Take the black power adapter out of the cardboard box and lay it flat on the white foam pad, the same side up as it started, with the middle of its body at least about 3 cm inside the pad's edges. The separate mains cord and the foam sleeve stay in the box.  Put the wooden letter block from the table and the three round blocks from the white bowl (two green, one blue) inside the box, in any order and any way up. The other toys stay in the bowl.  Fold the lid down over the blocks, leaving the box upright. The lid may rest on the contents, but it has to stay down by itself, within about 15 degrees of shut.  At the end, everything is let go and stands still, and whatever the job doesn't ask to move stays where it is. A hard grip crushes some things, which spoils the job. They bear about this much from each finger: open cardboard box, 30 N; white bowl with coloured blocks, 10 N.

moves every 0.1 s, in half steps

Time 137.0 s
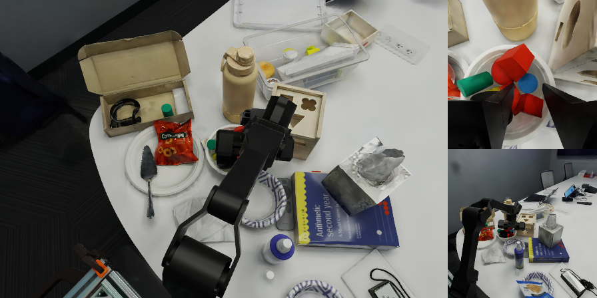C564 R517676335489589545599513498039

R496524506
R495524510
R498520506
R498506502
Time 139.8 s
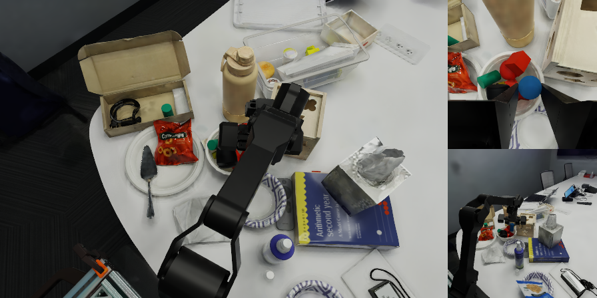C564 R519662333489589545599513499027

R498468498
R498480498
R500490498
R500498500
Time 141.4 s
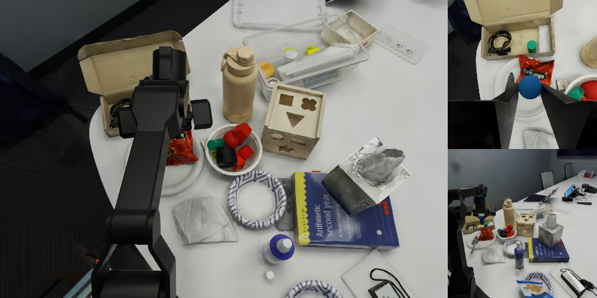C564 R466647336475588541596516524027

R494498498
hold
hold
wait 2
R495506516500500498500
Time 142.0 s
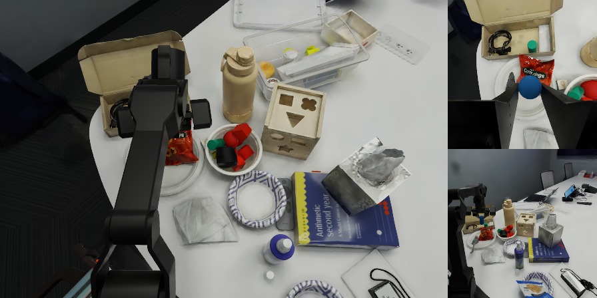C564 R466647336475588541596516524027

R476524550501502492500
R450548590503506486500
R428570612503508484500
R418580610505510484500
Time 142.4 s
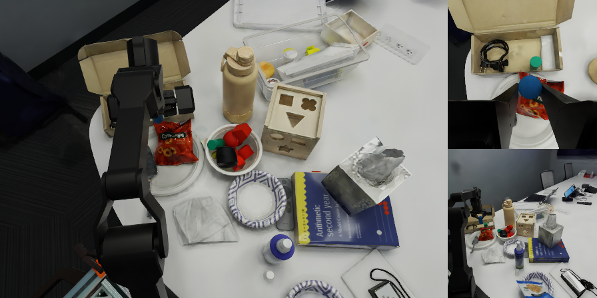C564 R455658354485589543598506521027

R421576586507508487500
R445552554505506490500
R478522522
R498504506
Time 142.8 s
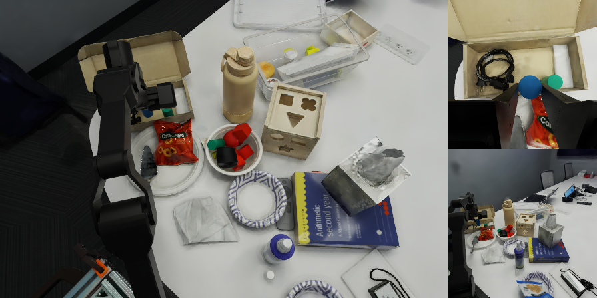C564 R446667363492589545598500518027

hold
hold
hold
R502510502500500502500
R505522506498502504500
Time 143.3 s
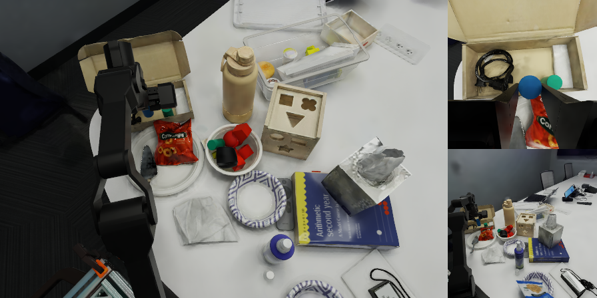C564 R446668363491589545598501518027

R507528507
R504528504
R500528502
R498530502498500500500
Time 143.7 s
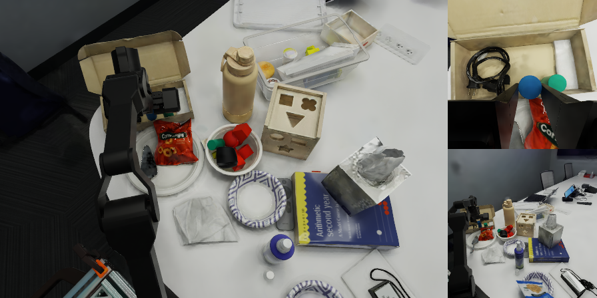C564 R447673364491589544599502517027

R500518502
R500516500
R500518502
R500522502
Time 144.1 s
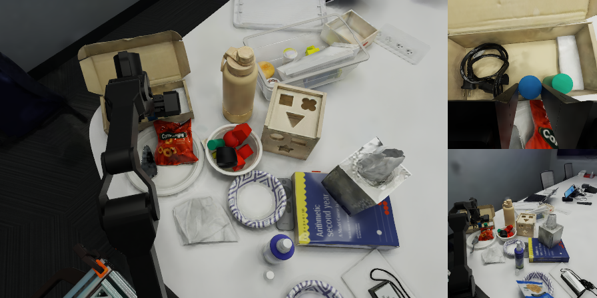C564 R447678364491590544599502517027

R500518502
R500512500
R500506498
hold
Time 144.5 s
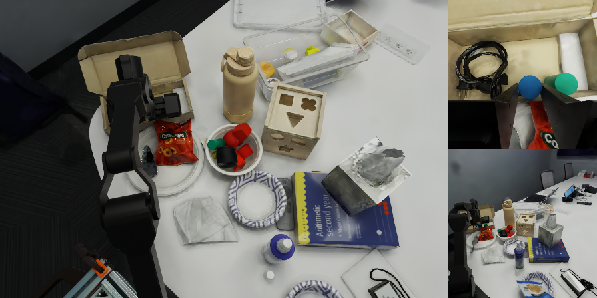C564 R447680364491590543599502517027

R500502500498500500514
R500500500498500500513
R500498502500500502509
R500502500
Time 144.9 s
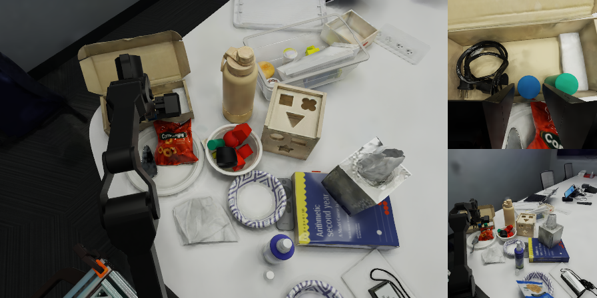C564 R447680364491590543599502517038

hold
hold
hold
R500486500
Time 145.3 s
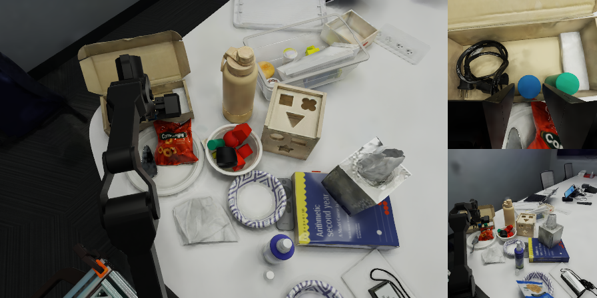C564 R447680364491590543599502517038

R500474500
R500474500
R500476498
R500474498
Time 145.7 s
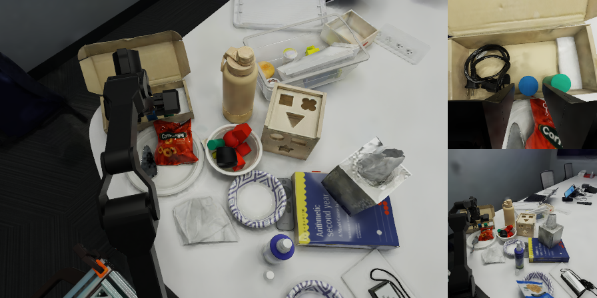C564 R447675364491590543599502517038

R500476498
R500486500
hold
hold
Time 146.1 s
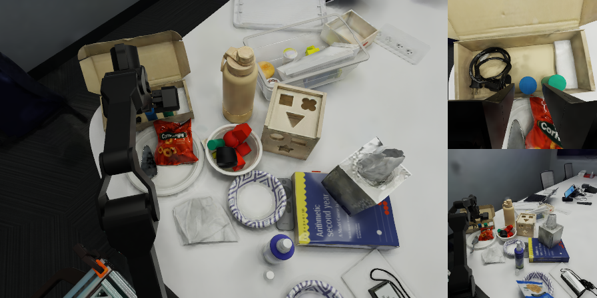C564 R447672364490590543599502517038

hold
R502500500502498498500
R506500499502496496500
R514498497502492494500
R520496496503486490500
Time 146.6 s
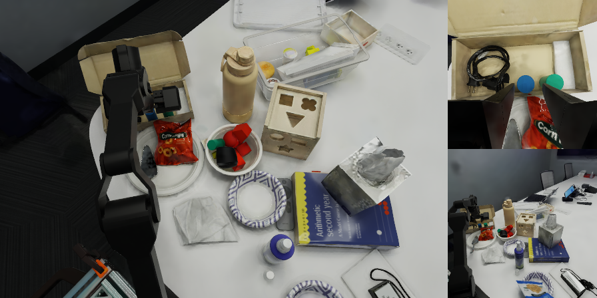C564 R449672363491589544598500520038

R529496492505482486500
R531496491505478484500
R537496487506476482500
R541494485506472480500
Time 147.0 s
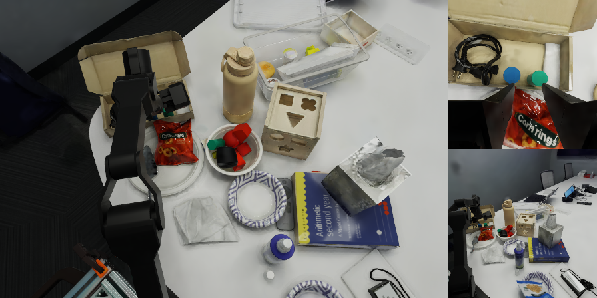C564 R455671361493589546593489535038

R544494484506470476500
R548496480506468474500
R548496476506466472500
R551498472506464472500
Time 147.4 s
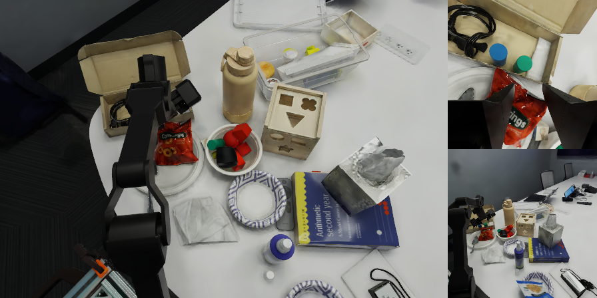C564 R465670357496587548579473555038

R551498468507464470500
R551500466505464470500
R551500464505464470500
R547500464505464470500
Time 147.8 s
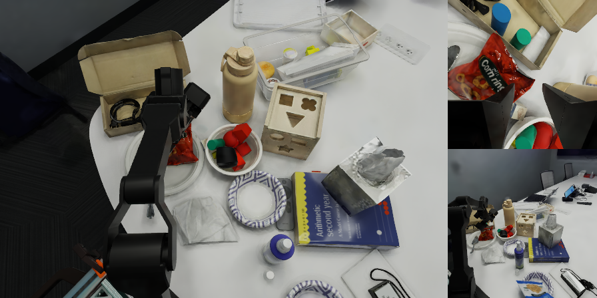C564 R475669350500586551556458571038

R545502462505466468500
R542504459503468470500
R540504459503468470500
R537504461500470472500
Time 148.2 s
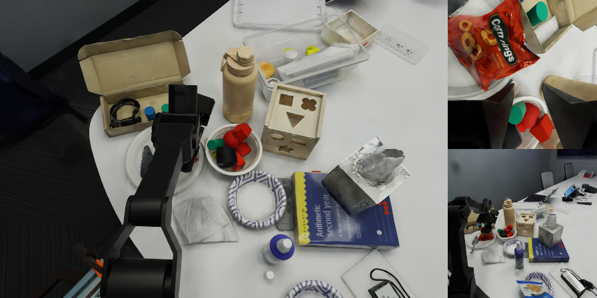C564 R484669343504584554529448580038

R533506463500472474500
R529504464500476476500
R523506468500478480500
R518506473500482482500
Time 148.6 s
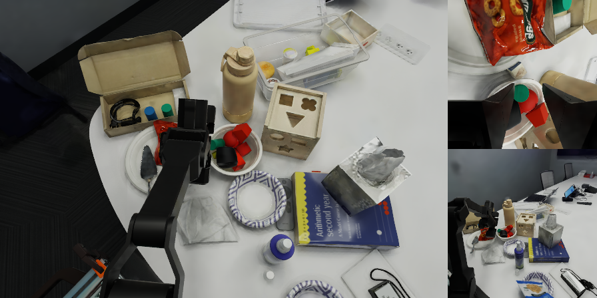C564 R489670336508583555507445583038

R516504477501486486500
R511502483501490490500
R505500490501492494500
hold
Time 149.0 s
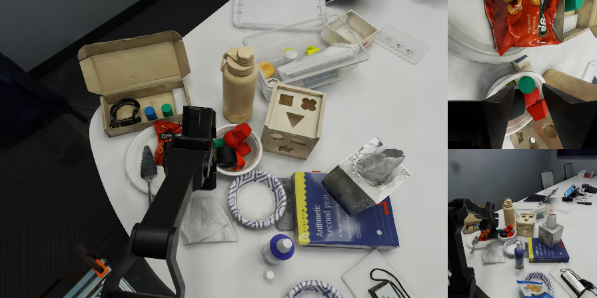C564 R491670333509583555499444583038

hold
hold
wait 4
R500506504488498497500
R499514508479494492500
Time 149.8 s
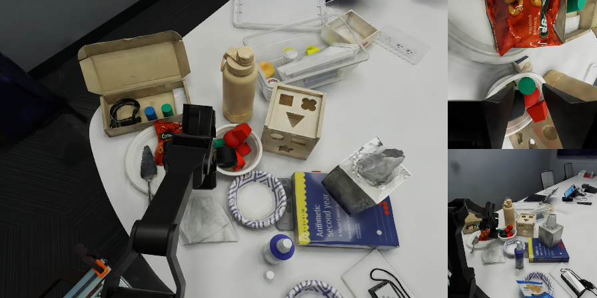C564 R491671333509585552497448585038

R501514514483494493500
R507516513490498495500
R509518513
R513516513
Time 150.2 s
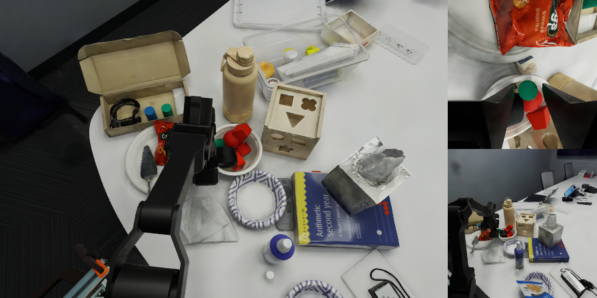C564 R492674335510588546493454589038

R507510507
R506506502
R502506498498500500495
R502504498498500500495
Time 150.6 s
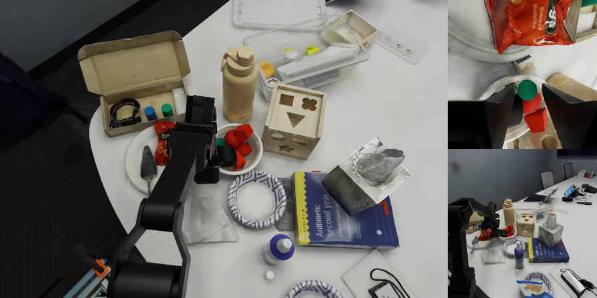C564 R492675336510588547493454588033

R502504498498500500492
R500502500500500500492
R498502502500500500492
R500500500500500500492
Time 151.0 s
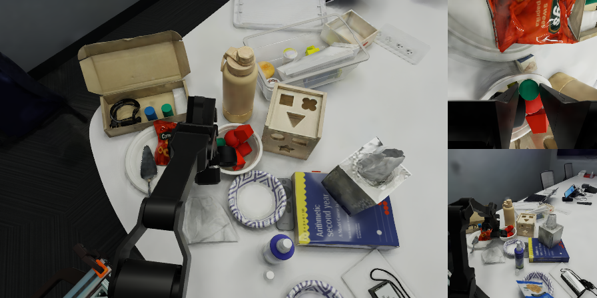C564 R493675336510588546493455589026

R500498500500500500495
R500502500500500500495
R494490496500500500506
R491478491
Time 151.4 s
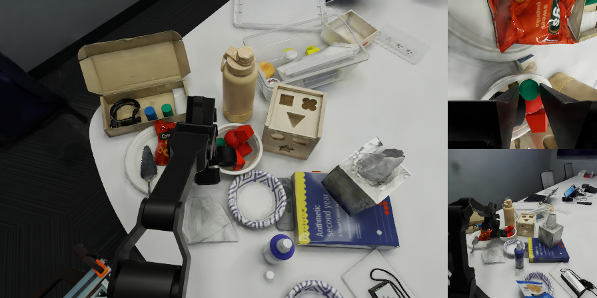C564 R493675336510588546493455589026

R489474489
R493472491502504502500
R492470495502506504500
R494470496502508504500
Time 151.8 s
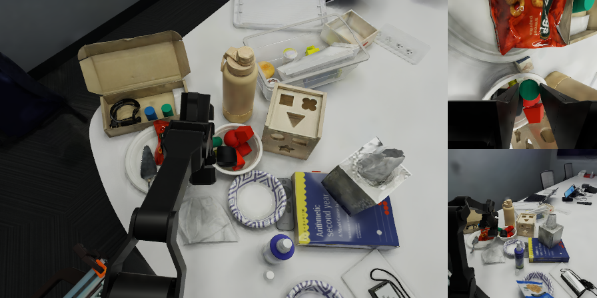C564 R491670334510588546495455589026

R496474496502508504500
R498474498501510506500
R500470500501514508500
R500466500503516508500
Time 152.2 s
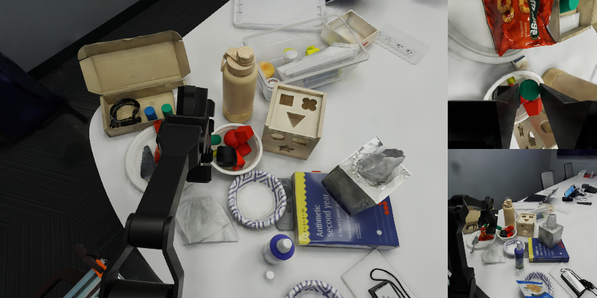C564 R490664334510589545505454589026

R500474500503514506500
R502474500503512506500
R502470500503514508500
R500468498503516508500
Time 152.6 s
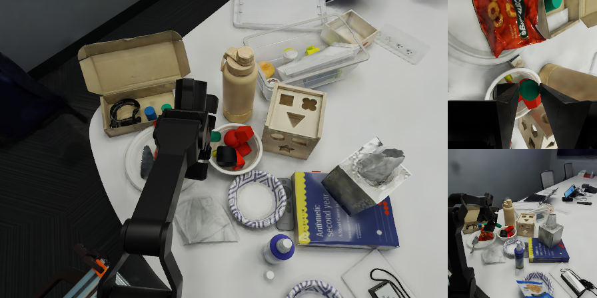C564 R490659334510588546516453587026

R500480500502510504500
R502490500
hold
hold
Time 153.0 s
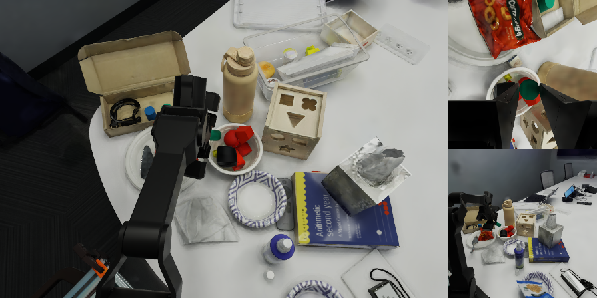C564 R490657334510588546519453586026

hold
R498500502500502502500
R495498510502504504500
R491498517503508508500
R484496527505514512500
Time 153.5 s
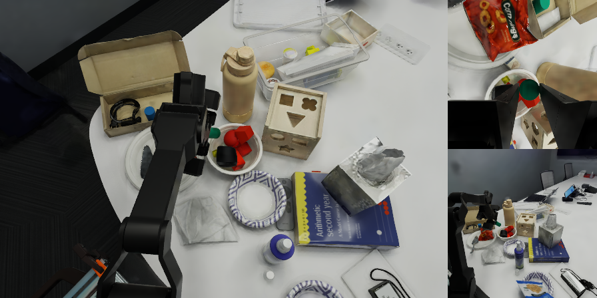C564 R489657336509588547524452585026

R477498534505520514500
R473496540506524519500
R466496543506526521500
R464498549506528525500
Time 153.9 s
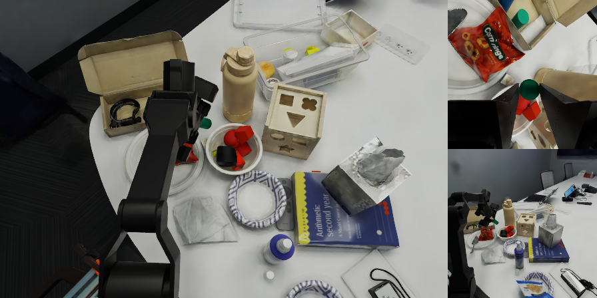C564 R484656343507587549541453578026

R457500553506530527500
R451502552508530529500
R449502552507532531500
R447504552505534531500
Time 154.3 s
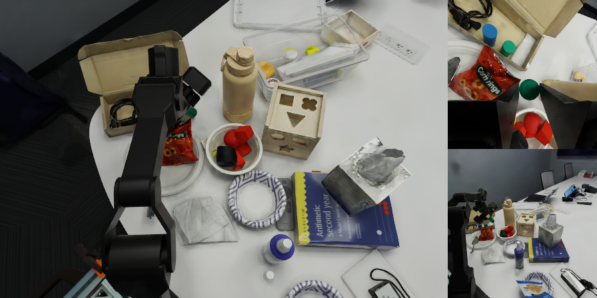C564 R475657353502586552564459565026

R443506551503534532500
R442508547503532532500
R442510543503532532500
R442510539501532532500
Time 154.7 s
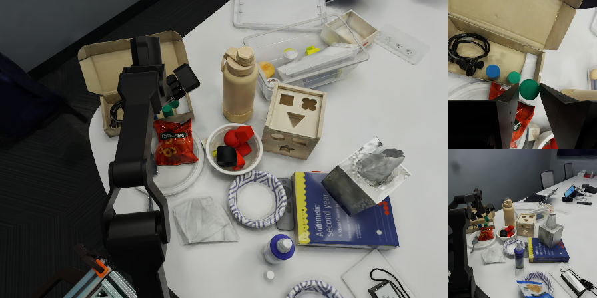C564 R462659364496584554587476543026

R443510537501530530500
R445510531502528528500
R449510528500526526500
R456510522500522524500
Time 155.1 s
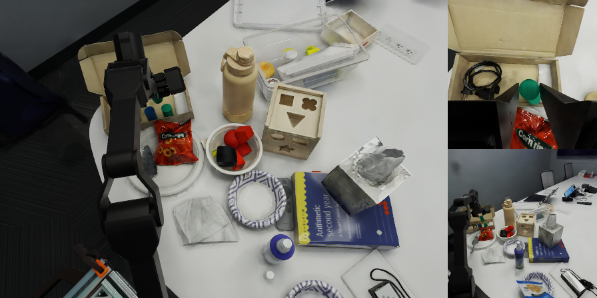C564 R452661370492583555596491527026

R462508517500518520500
R471510514499514516500
R477506510499510512500
R485504507499506508500
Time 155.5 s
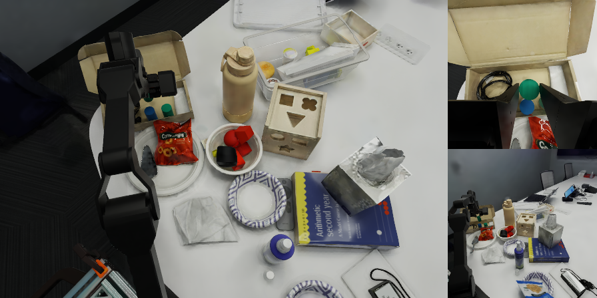C564 R446663373489582556599502517026

R496502504
R500500502
hold
hold
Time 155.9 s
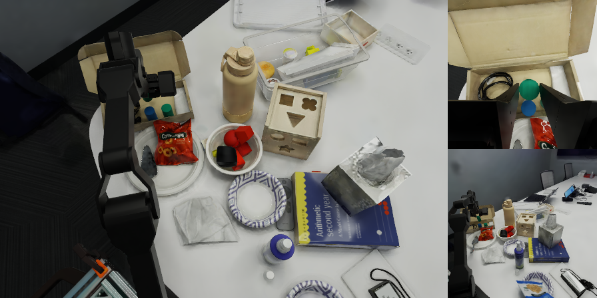C564 R445663373489582556599503516026

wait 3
R502510504500502502500
R501520510502504504500
R501528514502504504500
R501522508
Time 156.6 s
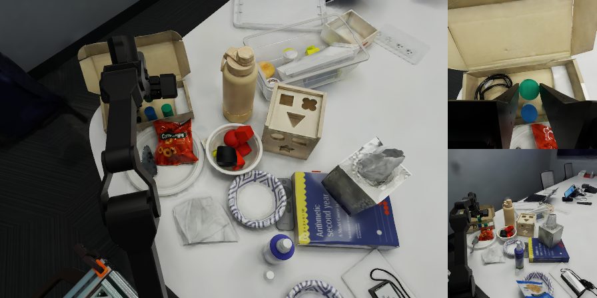C564 R445667375488581557599505514026

R498520506498502502500
R498526506
R499528506
R500520502
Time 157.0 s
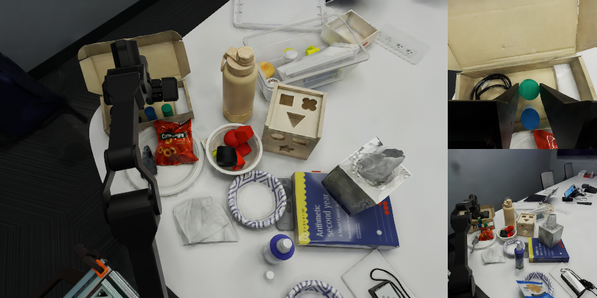C564 R445672376488582556599506513026

R500520504498500500500
R498524506
R498528506498498500500
R500520502
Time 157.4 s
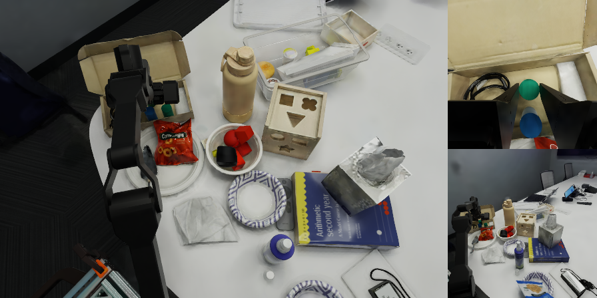C564 R445676376488582556599506513026

R500516504
R500518504
R500522504498500498500
R500522504
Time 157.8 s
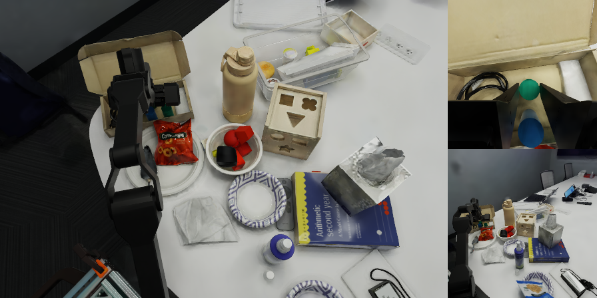C564 R445680377488583555599506513026

R498512504
R500506502
hold
R500500500500500500515
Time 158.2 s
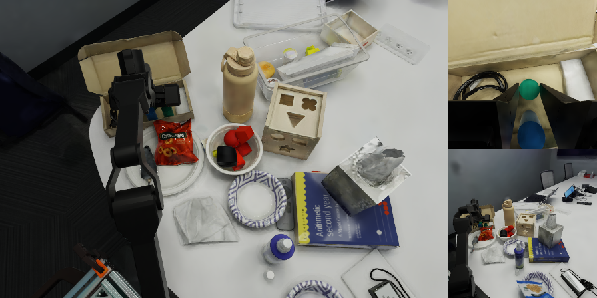C564 R445681377488583555599506513028

R500500500500500500515
R500500500500500500510
hold
hold
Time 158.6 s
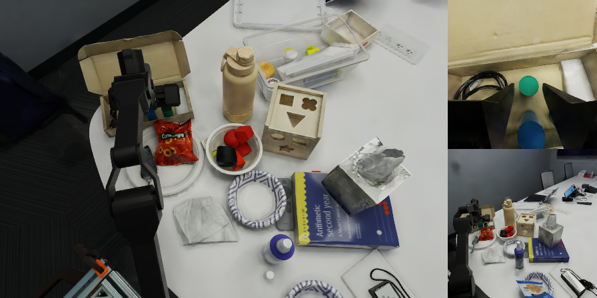C564 R445681377488583555599506513039

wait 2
R500488498
R500476496
R501476494
R501476494502500500500
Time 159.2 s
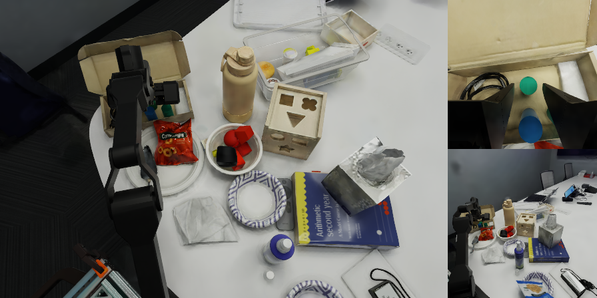C564 R445677377488583555599506513039

R501474492
R501478494
R500488496
hold
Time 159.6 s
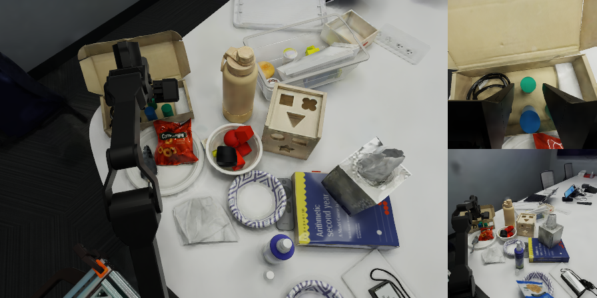C564 R445673376488582555599506513039

hold
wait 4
R504500498500504502500
R516494495498514504500
R531488487494528505500
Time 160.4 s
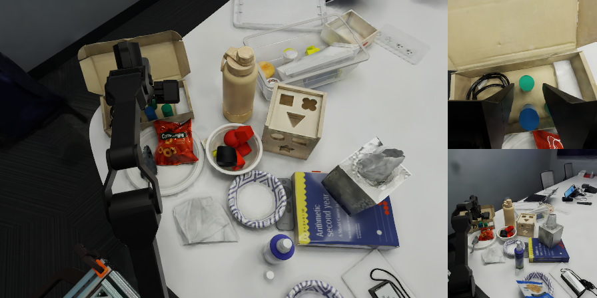C564 R447673375490583555599507507039

R548480480492542505500
R556474475491552507500
R563472469491558509500
R567472464493560507500
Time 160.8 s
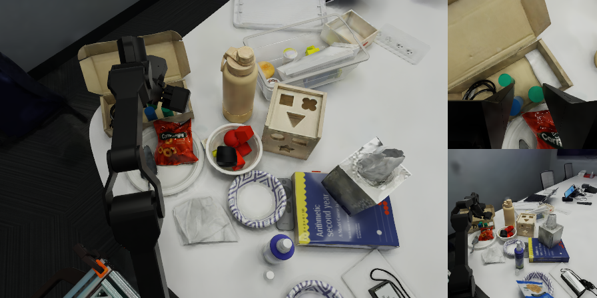C564 R457668371504586551597510476039

R567470462496560506500
R559470463498554506500
R551472468500546504500
R538478475502536502500
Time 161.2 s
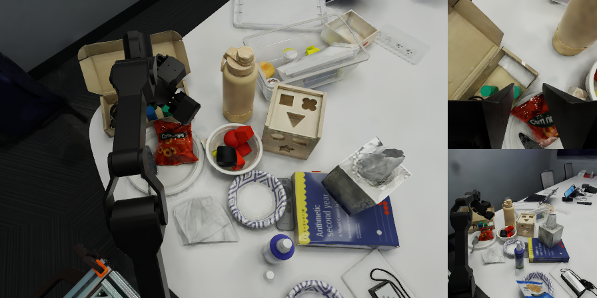C564 R470661363522587544578512439039

R525486484502522500500
R509494493500510502500
hold
hold
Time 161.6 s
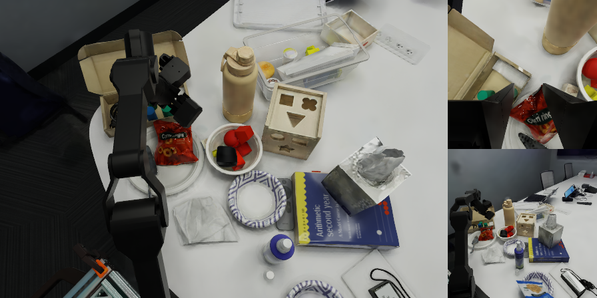C564 R472660362525587543574512434039

hold
hold
R502504498500502500500
R509512491498512504500
R516522479495526508500
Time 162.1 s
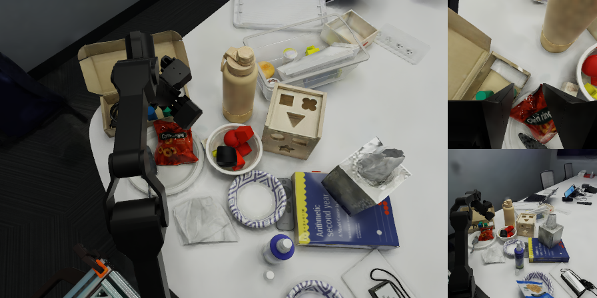C564 R473662360525588541570512430039

R525530468495538508500
R530540458493546509500
R532542453493552509500
R532540451493554507500
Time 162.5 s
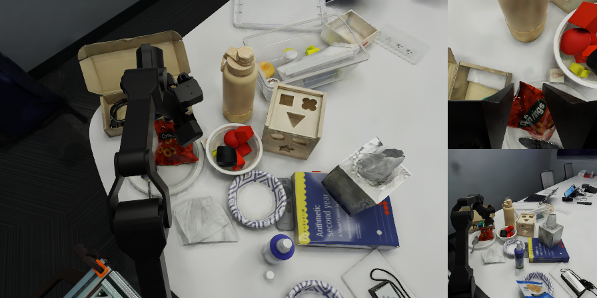C564 R479669352532591527543512410039

R532536451496554504500
R530532454496548504500
R526526458498542502500
R519518467498532500500
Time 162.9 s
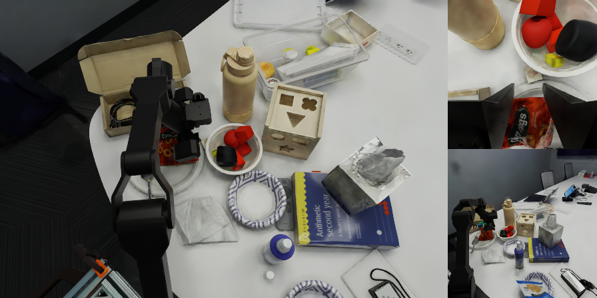C564 R484675343538592513512509401039

R512512479498520500500
R505504492500508500500
hold
hold
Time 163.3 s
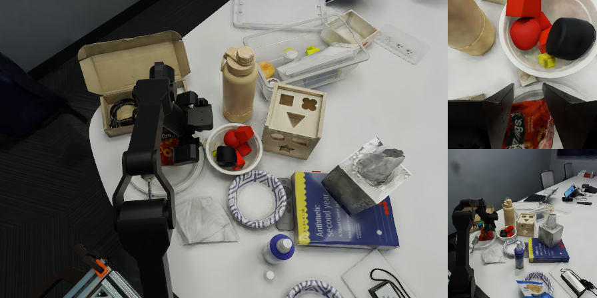C564 R485676341539592510506509401039

hold
hold
R502508500500500500505
R506522502500500500505
R506530502
